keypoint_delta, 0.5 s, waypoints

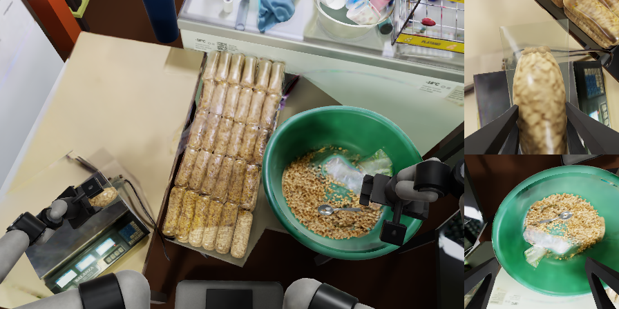R 341 820 229, 8 100 -3, -95 8 30, 90. L -412 1018 294, 33 87 37, 58 12 -80, 40. Camera 1216, -1 92 40, 100 2 0

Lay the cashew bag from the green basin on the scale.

R500500500495500502504499499 L452525479471499538489501494
